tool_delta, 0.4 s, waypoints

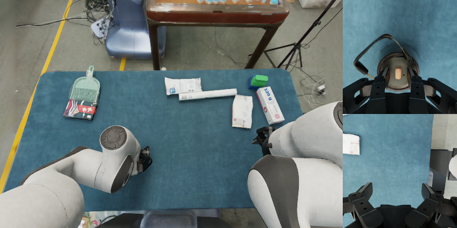R 261 563 87, 1 100 1, -3 1 -100, 85. L -149 802 128, 0 100 0, -99 0 -10, 31. Camera 876, 0 93 38, 100 0 0

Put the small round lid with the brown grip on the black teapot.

L499499448500500500540
